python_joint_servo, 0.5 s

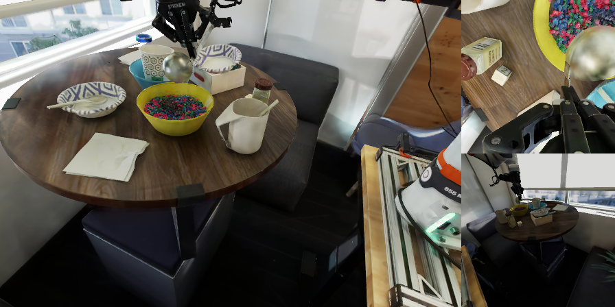R joints 6 25 3 -83 -14 95 85, 630 36 159, -19 -24 -95, 93 26 -25, 3. Camera 352 534 364, 22 -71 -66, -92 -38 10
arm.servo_j([0.107, 0.432, 0.055, -1.447, -0.253, 1.659, 1.478])
arm.gripper.move(0.003)

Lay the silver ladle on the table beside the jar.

arm.servo_j([0.099, 0.419, 0.056, -1.440, -0.227, 1.655, 1.496])
arm.gripper.move(0.000)
